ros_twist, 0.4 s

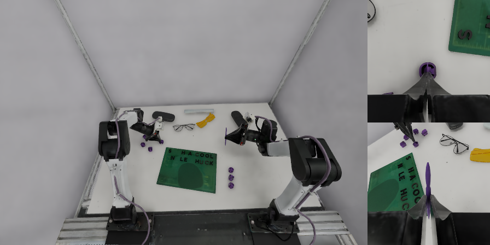R 371 -156 135, 37 92 -10, 86 -38 -33, 6. L 420 222 34, 0 -76 -64, -100 1 -1, 1. Camera -115 52 825, 64 3 -76, 1 -100 -3

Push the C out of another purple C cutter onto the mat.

right_twist: {linear: {x: 0.000, y: 0.000, z: 0.000}, angular: {x: 0.00, y: 0.00, z: 0.00}}
right_gripper: {position: 0.000}
left_twist: {linear: {x: 0.040, y: -0.012, z: 0.088}, angular: {x: 0.01, y: -0.10, z: 0.25}}
left_gripper: {position: 0.000}
